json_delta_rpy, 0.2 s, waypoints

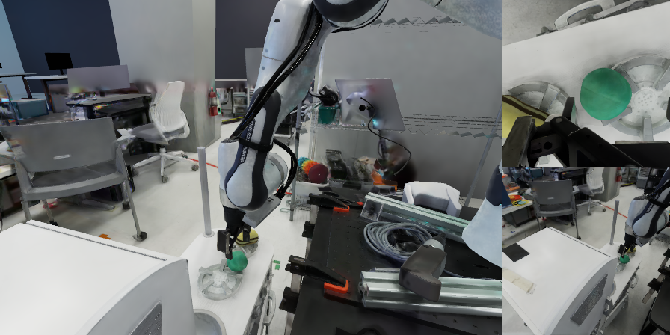R 554 -55 102, -1 -1 -100, 17 99 -1, 87. Camera 281 512 627, 35 -86 -38, -93 -38 0

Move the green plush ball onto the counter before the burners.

{"arm": {"position": {"x": 3.0, "y": -3.5, "z": 1.4}, "rotation": {"roll": 0.4, "pitch": -0.2, "yaw": 0.1}}}
